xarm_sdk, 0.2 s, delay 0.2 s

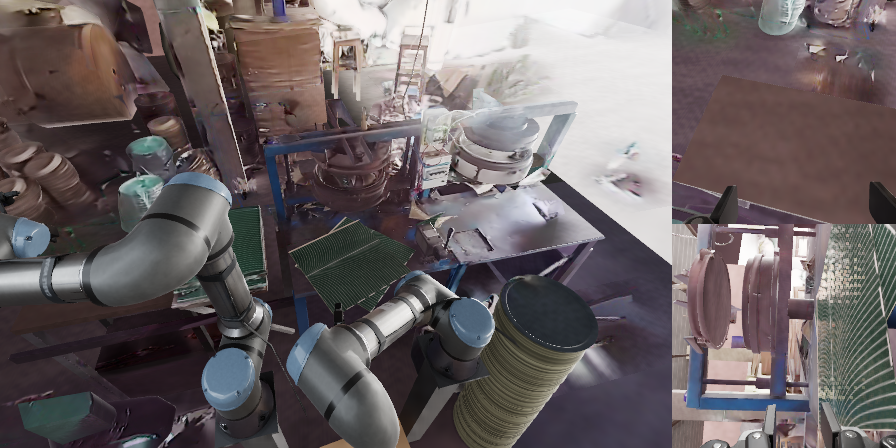R 211 -4 86, 98 -19 0, -2 -8 -100, 34. L 419 791 378, 56 14 -82, 26 -97 0, 88. Camera -334 135 1013, 70 -17 -69, -23 -97 0
right.set_servo_cartesian([211.1, -4.3, 85.6, -90.2, -4.4, -100.9])
right.set_gripper_position(331)
left.set_servo_cartesian([419.1, 791.4, 378.4, 179.8, -35.0, 14.9])
left.set_gripper_position(850)

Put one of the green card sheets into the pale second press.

right.set_servo_cartesian([187.6, 10.2, 58.8, -89.9, 0.2, -100.0])
right.set_gripper_position(327)
